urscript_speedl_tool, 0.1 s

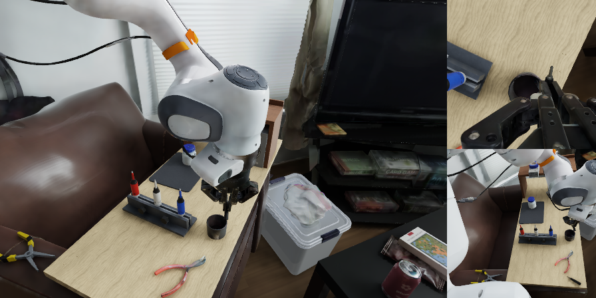R 27 437 455, -3 98 22, 100 3 0, 8. Camera 744, 2 52 85, 100 -4 0

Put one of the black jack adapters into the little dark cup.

speedl(in_tool([-0.013, -0.029, -0.012, -0.02, 0.52, -0.19]), a=5)
rq_move(254)
